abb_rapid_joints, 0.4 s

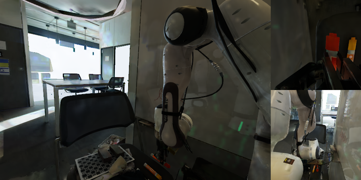R joints 2 33 -20 -152 -18 185 5, 357 -138 40, -3 -14 -99, 4 99 -14, 18. Camera 105 390 535, 68 -72 -16, -72 -69 6
MoveAbsJ [1.5,32.9,-19.6,-152.1,-18.1,185.3,5.0], vmax, fine, tool0;
g_MoveTo 18.1;

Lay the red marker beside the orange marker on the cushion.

MoveAbsJ [-0.9,42.4,-17.1,-146.1,-17.0,190.2,5.2], vmax, fine, tool0;
g_MoveTo 0.0;
